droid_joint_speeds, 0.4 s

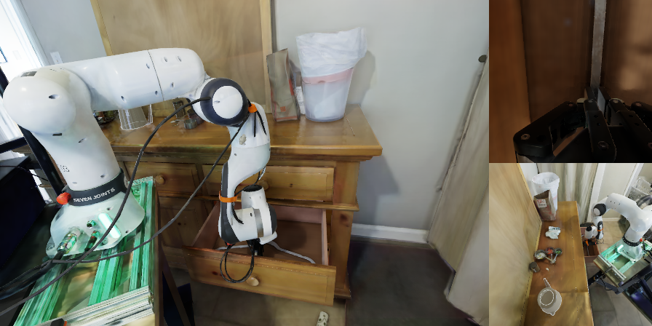R joints 5 88 -9 -95 -75 185 113, 390 38 -445, -3 -6 -100, 54 84 -6, 11. Camera 208 -583 347, 24 85 -46, 94 -32 -11

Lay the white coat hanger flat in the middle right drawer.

[0.01, 0.01, -0.01, 0.01, -0.02, 0.00, 0.03, 1.00]
